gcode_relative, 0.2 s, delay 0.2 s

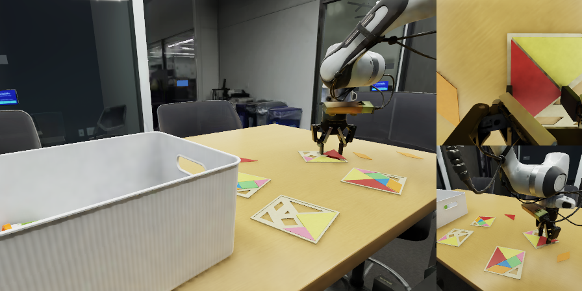R 597 -197 18, 0 0 -100, 55 84 0, 59. Camera 26 535 273, 86 -45 -26, -47 -88 -2

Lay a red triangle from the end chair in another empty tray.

G91 G1 X-0.4 Y0.0 Z0.2 A0.0 B0.0 C0.0 S18.4
